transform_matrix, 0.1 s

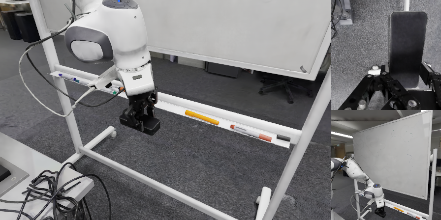R 341 -373 89, 18 -1 -98, 98 -4 18, 53. Camera -91 -676 479, 73 40 -55, 48 -88 0
matrix: 0.036 0.984 0.177 0.341 0.999 -0.035 -0.009 -0.373 -0.003 0.177 -0.984 0.089; gripper: 0.053

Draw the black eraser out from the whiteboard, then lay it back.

matrix: 0.029 0.984 0.178 0.291 1.000 -0.028 -0.008 -0.364 -0.003 0.178 -0.984 0.101; gripper: 0.012
